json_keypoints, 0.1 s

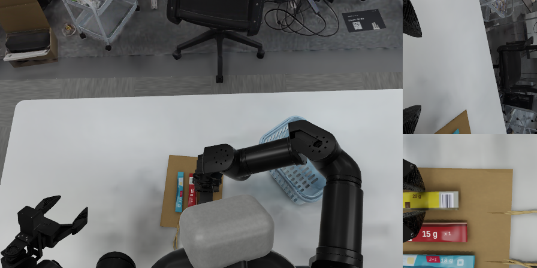R 330 24 34, 0 0 -100, 5 100 0, 27. L 265 435 189, 75 -33 -57, -39 -92 3, 92. Camera 23 32 1295, 38 1 -92, -2 -100 -1
{"right": {"points": [329.7, 23.5, 153.8, 328.5, 0.3, 33.7, 331.0, 47.5, 33.9]}, "left": {"points": [175.3, 474.6, 257.6, 243.7, 383.1, 190.5, 287.1, 486.7, 187.5]}}

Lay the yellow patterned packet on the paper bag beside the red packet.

{"right": {"points": [330.0, 23.8, 150.1, 329.0, 4.2, 30.0, 331.1, 44.1, 30.1]}}
